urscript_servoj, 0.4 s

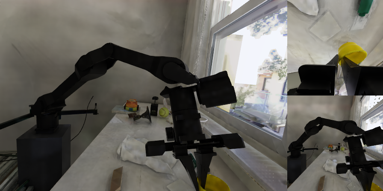R joints -40 145 131 -55 19 -115, 397 -416 48, 4 -47 -88, 94 -28 20, 3. Camera 217 -619 248, 27 95 -14, 96 -26 8
servoj([-0.7068, 2.5276, 2.2811, -0.9554, 0.3387, -2.0001])
rq_move(246)

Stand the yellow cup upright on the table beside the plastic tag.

servoj([-0.7122, 2.5469, 2.2633, -0.9271, 0.3177, -2.0139])
rq_move(255)
